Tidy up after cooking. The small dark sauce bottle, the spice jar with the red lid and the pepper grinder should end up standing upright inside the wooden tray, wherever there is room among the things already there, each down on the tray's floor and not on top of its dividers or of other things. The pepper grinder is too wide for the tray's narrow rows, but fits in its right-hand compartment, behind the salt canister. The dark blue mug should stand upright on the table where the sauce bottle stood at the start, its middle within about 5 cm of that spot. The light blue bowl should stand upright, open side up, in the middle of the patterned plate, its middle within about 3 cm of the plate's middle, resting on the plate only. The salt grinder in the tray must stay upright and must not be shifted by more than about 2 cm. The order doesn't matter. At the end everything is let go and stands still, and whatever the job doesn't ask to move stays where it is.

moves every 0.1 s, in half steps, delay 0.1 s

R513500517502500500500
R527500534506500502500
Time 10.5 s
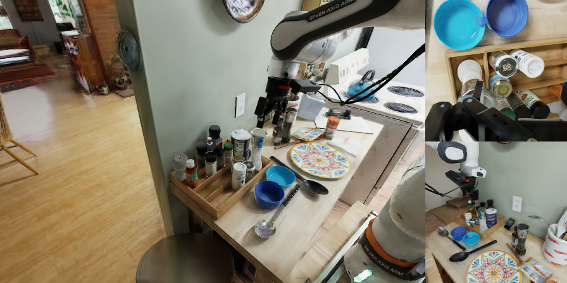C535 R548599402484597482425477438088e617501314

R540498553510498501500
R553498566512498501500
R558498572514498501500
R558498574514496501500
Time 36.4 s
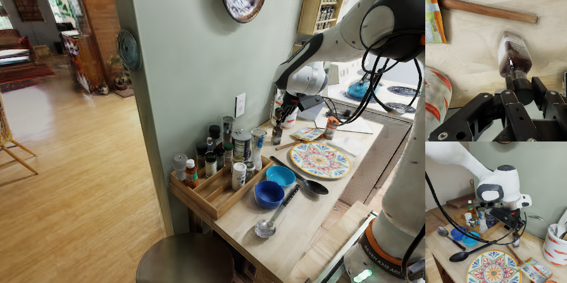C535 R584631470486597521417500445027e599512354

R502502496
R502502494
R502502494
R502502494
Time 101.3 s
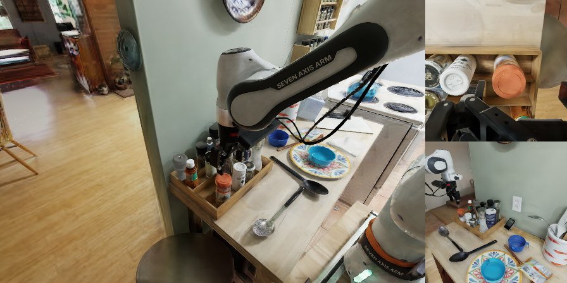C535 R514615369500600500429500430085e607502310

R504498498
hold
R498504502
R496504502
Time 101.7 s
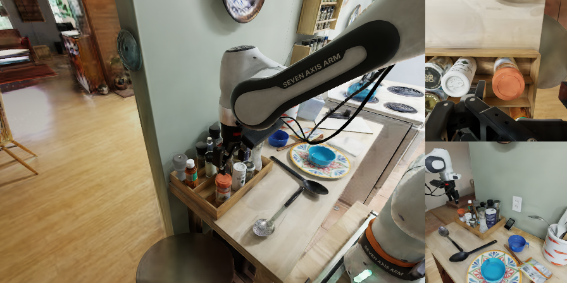C535 R515614368500600500429500429085e609502308

R496504502
R496504502
R494504502
R494504502
R494502502
R494502502
R494500504
R494498504
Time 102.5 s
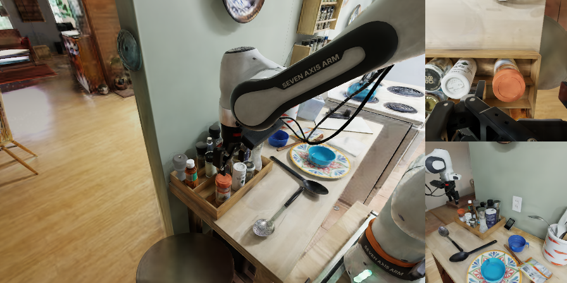C535 R516615368500600500429500429085e608502308

R494498504
R496498504
R498498502
hold
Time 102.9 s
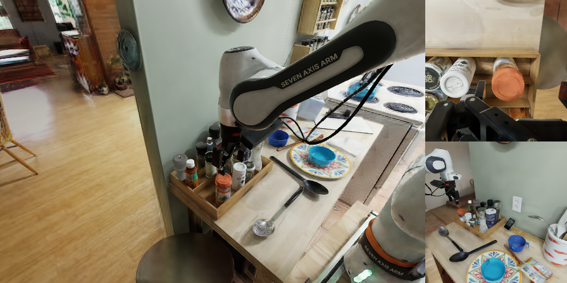C535 R515615368500600499429500429085e608502309

hold
hold
hold
hold
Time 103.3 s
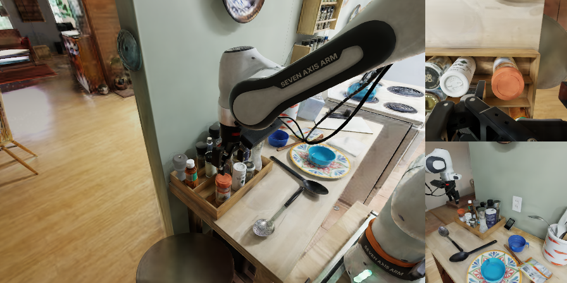C535 R515615368500600499429500429085e608502309

hold
hold
hold
hold
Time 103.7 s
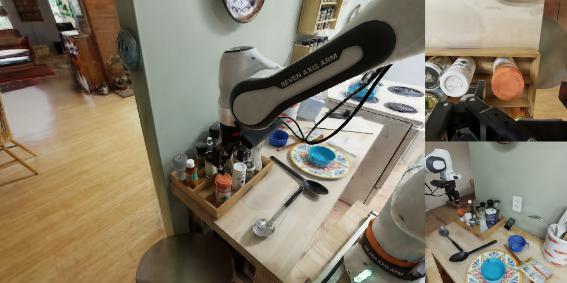C535 R515615368500600499429500429085e608502309

hold
hold
hold
hold
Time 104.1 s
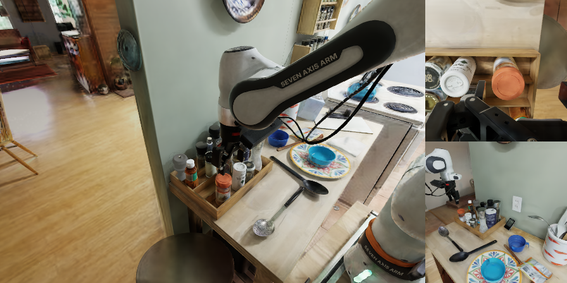C535 R515615368500600499429500429085e608502309

done
